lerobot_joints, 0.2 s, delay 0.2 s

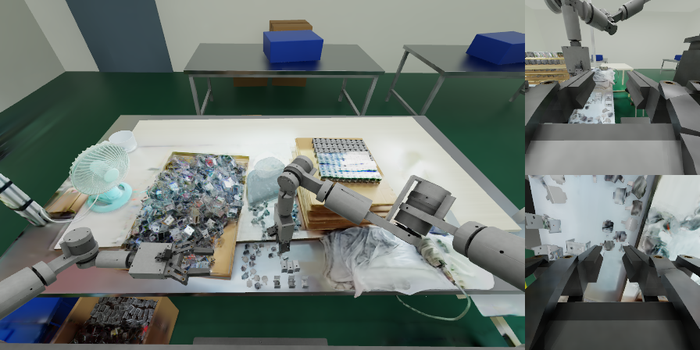R joints 155 -93 -137 -49 45 95 -48, 525 -71 63, 1 -1 -100, 98 22 1, 29. L joints 86 75 -74 -77 -122 64 108, 392 154 210, -1 -100 -1, -100 1 0, 46. Torso joints 11. Base. Camera 105 2 851, 71 0 -71, 0 -100 1
{"right_j1.pos": 154.7, "right_j2.pos": -92.5, "right_j3.pos": -136.6, "right_j4.pos": -49.2, "right_j5.pos": 45.5, "right_j6.pos": 94.7, "right_j7.pos": -47.7, "right_grip.pos": 39, "left_j1.pos": 85.6, "left_j2.pos": 74.6, "left_j3.pos": -74.0, "left_j4.pos": -77.1, "left_j5.pos": -121.8, "left_j6.pos": 63.7, "left_j7.pos": 108.2, "left_grip.pos": 62, "t1.pos": 10.6, "forward.pos": 0.0, "left.pos": 0.0, "turn_left.pos": 0.0}

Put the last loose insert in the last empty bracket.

{"right_j1.pos": 155.2, "right_j2.pos": -92.7, "right_j3.pos": -136.1, "right_j4.pos": -47.1, "right_j5.pos": 45.6, "right_j6.pos": 94.0, "right_j7.pos": -59.1, "right_grip.pos": 42, "left_j1.pos": 85.6, "left_j2.pos": 74.6, "left_j3.pos": -74.0, "left_j4.pos": -77.1, "left_j5.pos": -121.8, "left_j6.pos": 63.7, "left_j7.pos": 108.2, "left_grip.pos": 63, "t1.pos": 10.6, "forward.pos": 0.0, "left.pos": 0.0, "turn_left.pos": 0.0}
